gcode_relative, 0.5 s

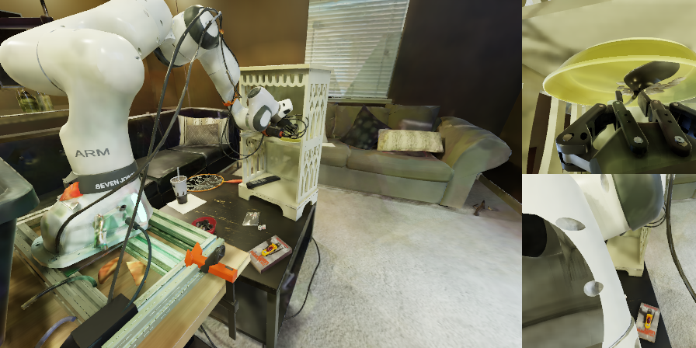R 840 -121 423, 73 -29 -62, 37 93 -1, 26. Camera -204 -507 674, 79 45 -41, 49 -87 0

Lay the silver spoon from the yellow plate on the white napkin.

G91 G1 X1.3 Y-0.1 Z-0.3 A0.0 B0.0 C0.0 S23.4
